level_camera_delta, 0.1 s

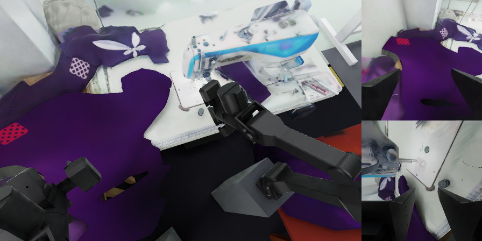R 92 654 320, -40 68 61, 45 73 -52, 38. L -280 478 56, -47 63 62, 79 0 61, 86. Camera 755, 0 93 37, 100 0 0

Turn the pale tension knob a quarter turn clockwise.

R504490500528477479499 L500500500500500500500
